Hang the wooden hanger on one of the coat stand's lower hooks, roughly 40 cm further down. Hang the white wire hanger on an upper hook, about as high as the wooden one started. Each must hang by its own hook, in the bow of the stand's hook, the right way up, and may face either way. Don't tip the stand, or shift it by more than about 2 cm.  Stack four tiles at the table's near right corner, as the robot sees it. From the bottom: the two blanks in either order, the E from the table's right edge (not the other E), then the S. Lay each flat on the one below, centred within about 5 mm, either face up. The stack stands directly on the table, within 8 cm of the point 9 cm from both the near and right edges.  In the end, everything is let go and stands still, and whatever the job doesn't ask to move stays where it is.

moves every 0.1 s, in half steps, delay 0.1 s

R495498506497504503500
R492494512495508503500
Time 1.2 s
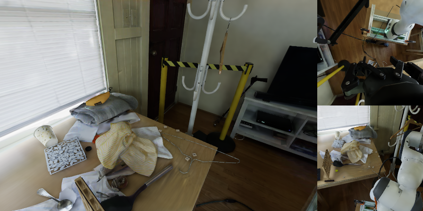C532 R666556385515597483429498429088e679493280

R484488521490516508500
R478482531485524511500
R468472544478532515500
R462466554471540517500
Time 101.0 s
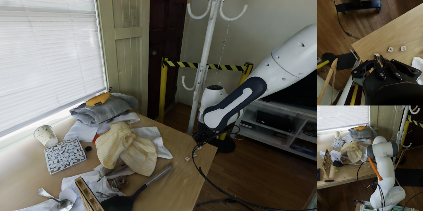C532 R562653402501600501413501452017e615507337

hold
hold
hold
hold
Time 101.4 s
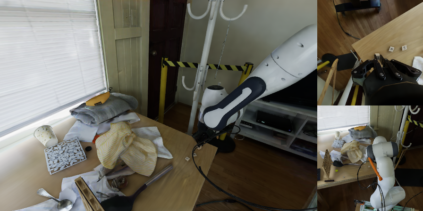C532 R562653402500600500412500453017e615507337

hold
hold
R499500499500498500524
R499500499500498500524
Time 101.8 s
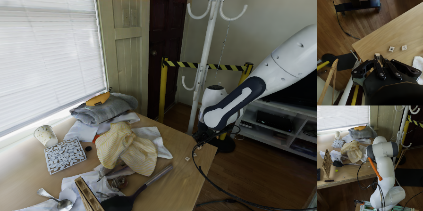C532 R562653403500600500412500453017e615507337

R499500499500498500524
R499500499500500500515
R500500500500500500506
hold
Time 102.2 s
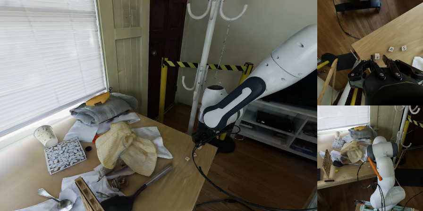C532 R562653402500600500412500452041e615507337

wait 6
R496476496
R491450495500496500500
R468452476500486500500
R448460456500478503500
R439474442500472500500
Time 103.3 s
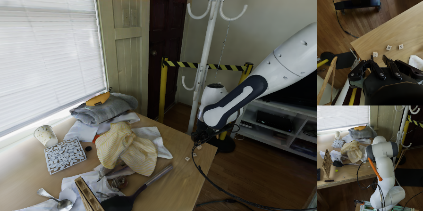C532 R559650402498600501414499450041e615506335

R434488436500470500500
R437496441501470499500
R445498453503472500500
R454500467503476500500
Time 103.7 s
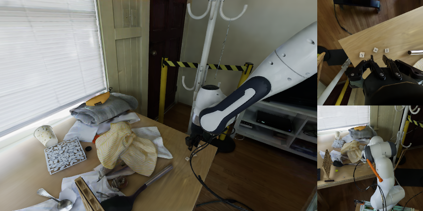C532 R548649392496600501421498438041e614505332

R469502483503482500500
R474504490503484500500
R477504493504486498500
R477504493504488498500
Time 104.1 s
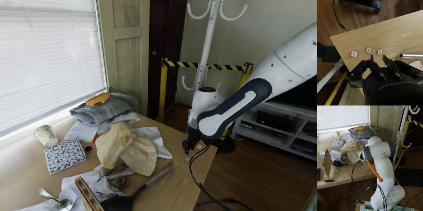C532 R543649387495600501427497432041e613506331

R477502493504488498500
R477502493503490500500
R478502494503490500500
R480502495503490500500
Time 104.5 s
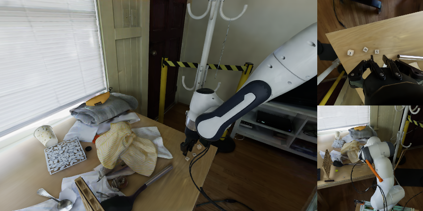C532 R541649385495600501430497429041e612506330

R481502497504490498500
R487502499504492498500
R490502502504494498500
R493500505
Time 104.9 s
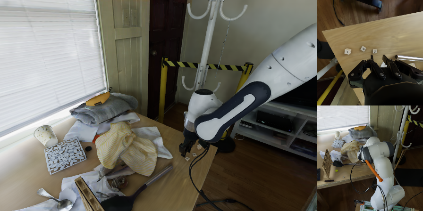C532 R539649384494600501432497427041e611507330

R495500506
R495498506
R496498504
R496500504
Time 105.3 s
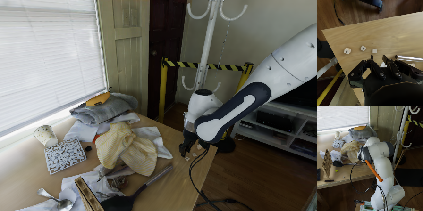C532 R538649384495600502433498425041e611507330

hold
hold
hold
hold
